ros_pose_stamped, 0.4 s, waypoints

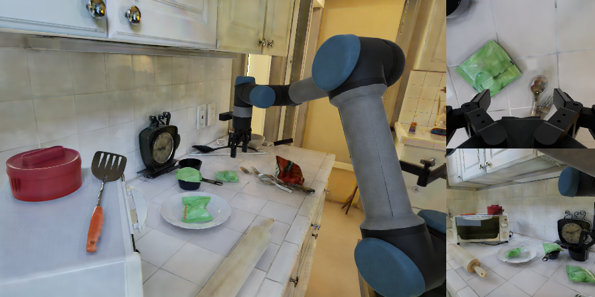R 412 -567 91, 0 0 -100, -54 -84 0, 85. Camera 496 523 461, -2 -95 -31, -100 0 6
pose: {position: {x: 0.4124, y: -0.5669, z: 0.0905}, orientation: {x: 0.960, y: -0.281, z: 0.001, w: 0.001}}
gripper: {position: 0.0847}

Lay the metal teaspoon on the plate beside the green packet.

pose: {position: {x: 0.3734, y: -0.5856, z: 0.0841}, orientation: {x: 0.935, y: -0.355, z: 0.001, w: 0.001}}
gripper: {position: 0.0848}
